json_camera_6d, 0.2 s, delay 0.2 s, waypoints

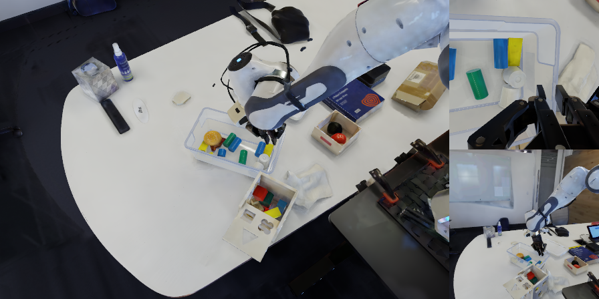R 158 -32 975, 35 55 76, 87 10 -48, 21. Camera 968, -1 -53 -85
{"arm": {"position": [0.158, -0.032, 0.975], "rotation": [0.342, -0.828, 0.445, 0.872, 0.104, -0.478], "gripper": 0.021}}

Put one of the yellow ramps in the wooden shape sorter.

{"arm": {"position": [0.152, -0.030, 0.979], "rotation": [0.346, -0.822, 0.452, 0.870, 0.101, -0.482], "gripper": 0.020}}
